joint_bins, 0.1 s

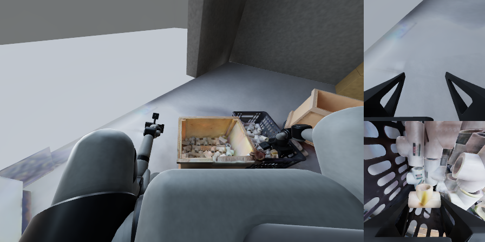R joints -23 66 -38 -69 -32 -9 -69, 359 -542 120, -28 -19 -94, 96 1 -29, 60. L joints 6 14 0 -98 -1 39 -1, 593 273 122, 75 11 -65, -3 -98 -20, 89. Torso joints 15. Base. Camera 63 60 740, 69 0 -72, 0 -100 0

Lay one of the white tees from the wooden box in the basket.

128 128 128 128 128 128 128 211 128 128 128 128 128 128 128 253 128 128 128 128
